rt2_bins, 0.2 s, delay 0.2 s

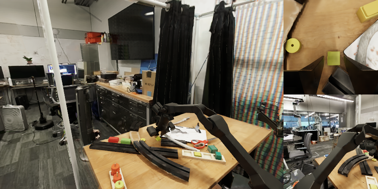R 571 -75 29, 39 -10 -92, -25 -97 0, 42. Camera 29 552 519, 72 -64 -24, -67 -75 -1

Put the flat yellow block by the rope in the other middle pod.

0 128 128 126 128 128 128 132
